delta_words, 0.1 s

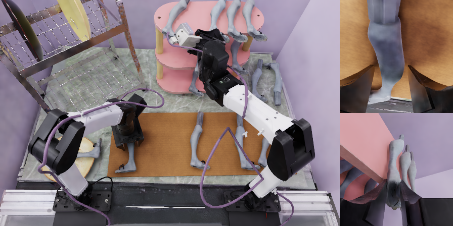R 160 565 654, 1 -4 100, 44 -90 -4, 21. L -133 920 401, -4 99 11, 95 0 31, 56. Camera 944, 2 86 52, 100 -3 0

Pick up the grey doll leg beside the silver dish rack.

R open 40 L right 0 close 40
